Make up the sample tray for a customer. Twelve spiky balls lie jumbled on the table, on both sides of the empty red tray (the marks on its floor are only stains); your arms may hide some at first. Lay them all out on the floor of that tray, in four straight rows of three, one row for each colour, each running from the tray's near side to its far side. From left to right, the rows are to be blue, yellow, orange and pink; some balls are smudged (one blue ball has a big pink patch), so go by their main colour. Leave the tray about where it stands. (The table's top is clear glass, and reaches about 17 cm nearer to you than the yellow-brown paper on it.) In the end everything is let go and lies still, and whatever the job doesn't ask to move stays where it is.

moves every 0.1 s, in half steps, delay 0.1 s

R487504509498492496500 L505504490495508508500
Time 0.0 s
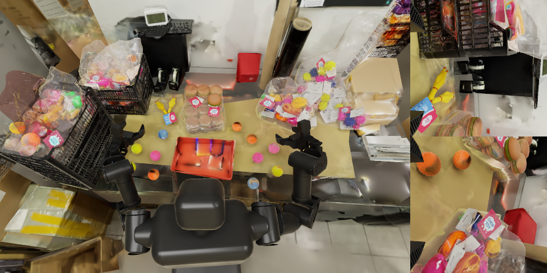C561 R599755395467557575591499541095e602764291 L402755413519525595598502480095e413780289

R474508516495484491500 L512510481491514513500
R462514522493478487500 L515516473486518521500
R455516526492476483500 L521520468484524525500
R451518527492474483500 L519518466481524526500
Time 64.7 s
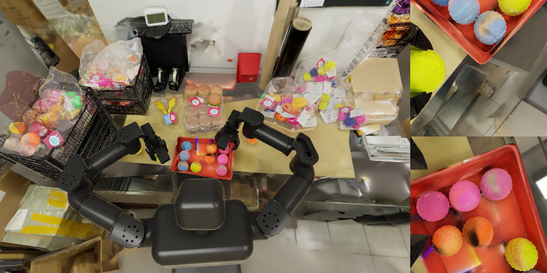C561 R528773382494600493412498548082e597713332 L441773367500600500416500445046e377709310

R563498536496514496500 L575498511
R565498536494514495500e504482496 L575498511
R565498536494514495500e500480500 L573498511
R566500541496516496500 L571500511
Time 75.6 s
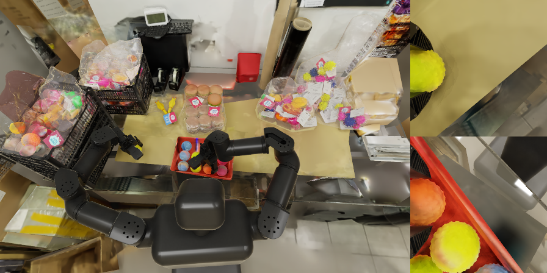C561 R502793356500598483432512572062e579705342 L396794388505598520427517434047e370715300

R503424506 L512402505
R519418512502500502520 L535408507504504500490
R535422511502500500520 L556426507504506500490
R545442512502500500516 L570452505e507500515
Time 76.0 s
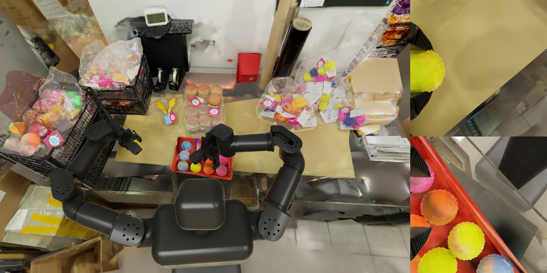C561 R506778357500598482432513572076e584700339 L402778389505598520426517435046e370713300

R543458508502498500506e544496476 L572466505502504500490e508506517
R549470509e547504474 L574486501
R548476505 L574492501500506498490
R552480507 L572496499500506498490
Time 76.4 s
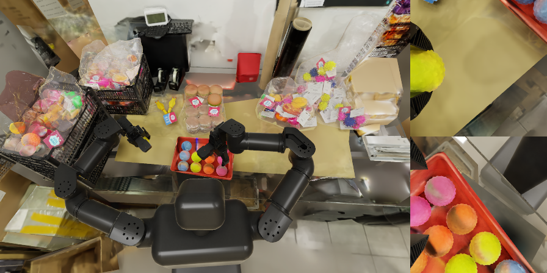C561 R515771359500599483432512572082e592698334 L416773390505598521424517437046e372713304

R554484507 L572498501
R556486507 L574498499500504500490
R558488508 L574498499
R556488507 L572498499498504500490
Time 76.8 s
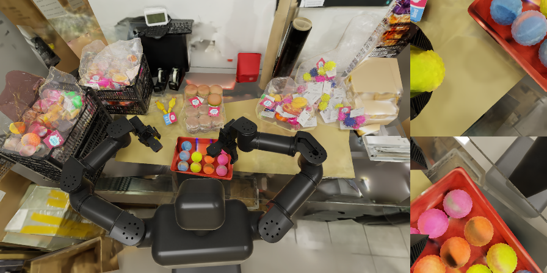C561 R528768360500599483431512572082e601698327 L432773390506598520423517438046e377713310

R556488507 L572498499498506500490
R556488507 L572498501
R557488510 L572498499500504500490e529514533
R558488508 L574498499e531516533
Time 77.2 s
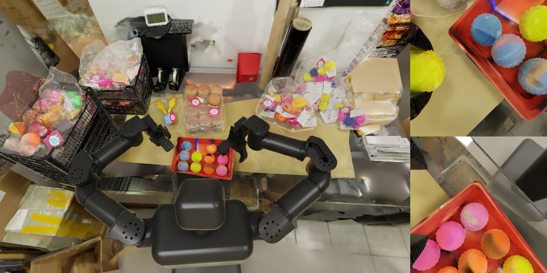C561 R537766361500599483431512571082e607699321 L444773390506598520421517440046e381713316

R557488510 L574498499500504498490
R556490507e525494466 L572498499500506500490
R558490508e523492466 L570498501
R558490508 L570500501500504500490
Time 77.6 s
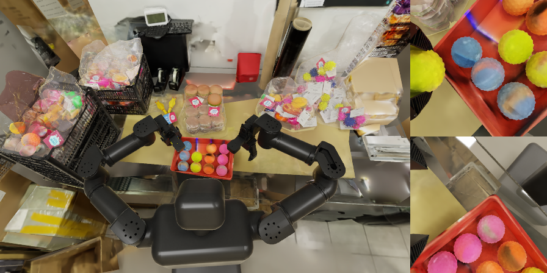C561 R550763363500599483431512571082e613699314 L461773390507598520420517443046e389715324

R557492510 L568504501
R557494510 L568506501500504500490
R558494508 L570506501
R536496505 L540504500
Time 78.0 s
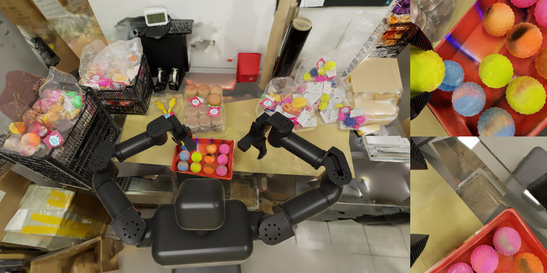C561 R560762364500599483431512571082e616700309 L473774391508598520418518445046e396715329

R530498505 L534506499
R534498503 L536506501500502500490
R538498506 L544506498
R522498504 L524504502
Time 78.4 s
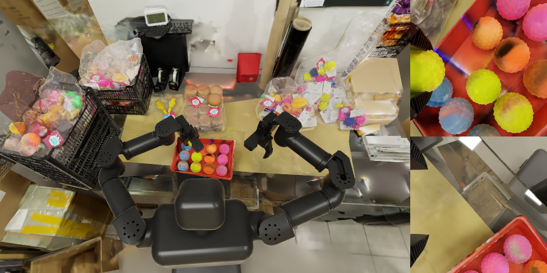C561 R566762365500599483431512572082e618701306 L481775391508598520417517446046e402716332

R518500502e503488492 L520504502
R520500502e503486490 L520504502
R520498502 L522504498
R516498502 L516504500
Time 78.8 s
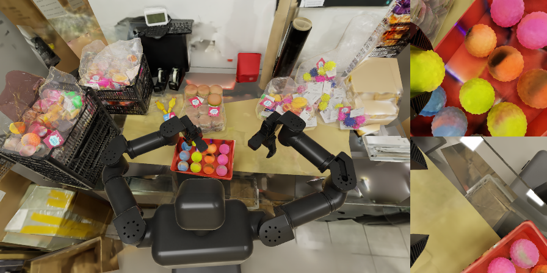C561 R570762365500599483431512572082e618700305 L485776391508598520417517446046e405716334

R512500501 L514502501
R512500501 L512502501500502500490
R512500501 L512502501
R512500501 L512502501
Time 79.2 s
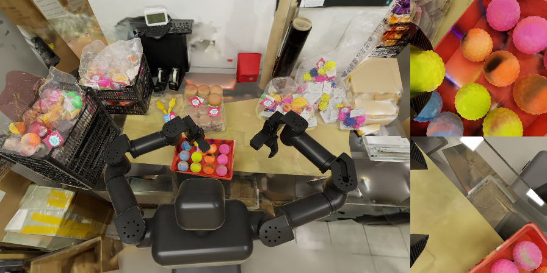C561 R572762366499599483431512572082e619700304 L487776391508598519417517447046e407717335

R512500501 L512502501
R508500501e498486496 L508500501
R504500500e498484498
hold
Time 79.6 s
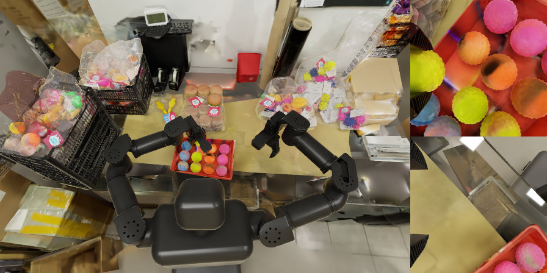C561 R573762366500599483432512572082e619699304 L489777391508598519417517447046e409717335

hold
hold
hold
L498522500
L496546500
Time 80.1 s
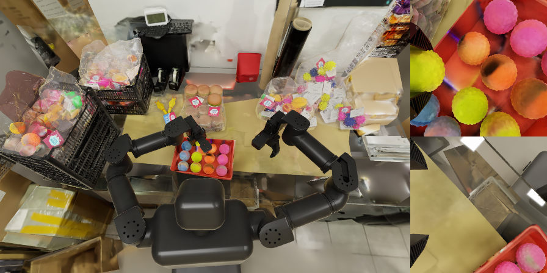C561 R573762366500599483432512572082e619698304 L489779391508598520417518447046e409718335

L494566497
L494570499
L494562497
L498552496
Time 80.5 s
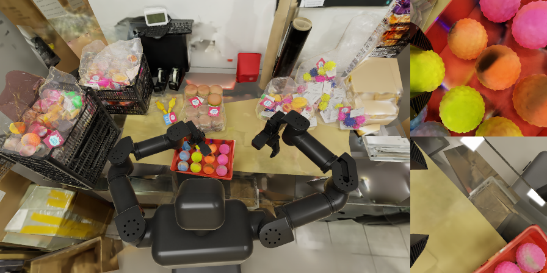C561 R573762366500599483432512572082e619698304 L488790391508598520417518447046e409722335

L500534498
L500522500
L500510500500500500517
L500504500500500500517
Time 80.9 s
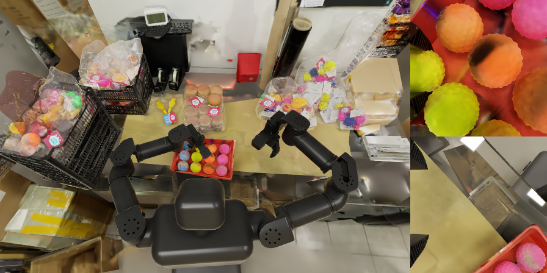C561 R573762366500599483432512572082e619698304 L488795391508598520417517447047e409724335

L500504500500500500515
L500502500500500500506
L498482496
L499460494
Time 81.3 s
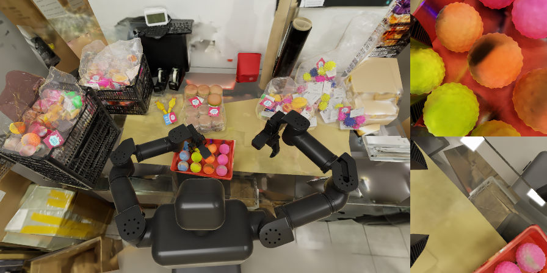C561 R573762366500599483432512572082e619698304 L488795390508598519417517447062e409723335

L491428493
L485408492
L457406490502500498520
L433414487502500498520e439474470
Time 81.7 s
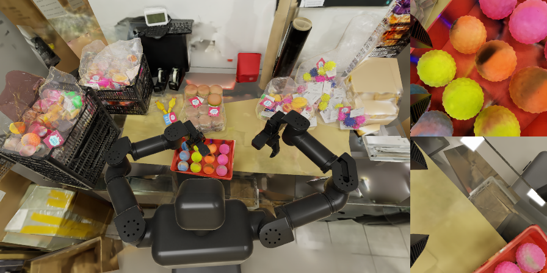C561 R573762366500599483432512572082e619698304 L484779388508598519417517447066e403719332

L415422486502500500516e431478461
L417426484500500500507
L415426484
L413426486
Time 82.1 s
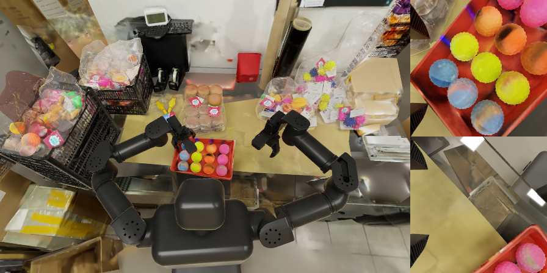C561 R573762366500599483432512572082e619698304 L467765384508598518417516446082e391714325

L413426486
L413426486
L413426484
L413426484
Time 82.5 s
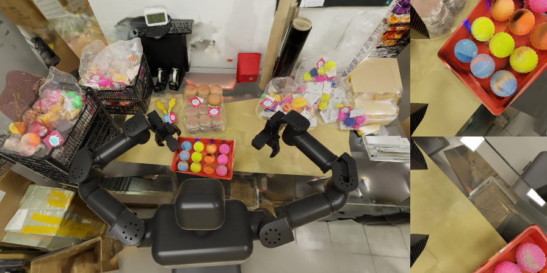C561 R573762366500599483432512572082e619698304 L449751381508598518417516447082e381709316

L446454493e475474465
L482482502e489482485
hold
hold
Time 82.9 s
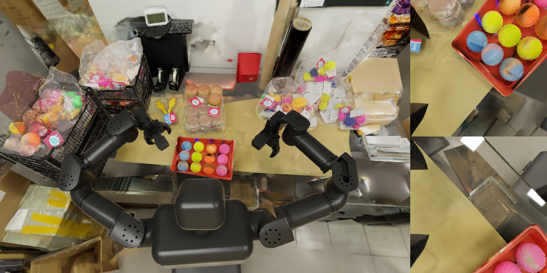C561 R573762366500599483432512572082e619698304 L442746380508598519417517446082e377706311

hold
hold
hold
hold
